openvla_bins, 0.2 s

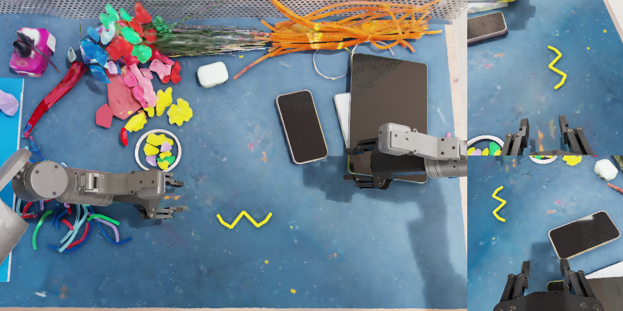R 213 16 929, -76 7 65, 10 -97 21, 41. L -106 77 955, 75 14 64, 0 98 -22, 41. Camera 1018, 0 -21 -98

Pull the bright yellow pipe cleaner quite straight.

112 138 131 128 123 99 107 141 135 134 127 132 154 106
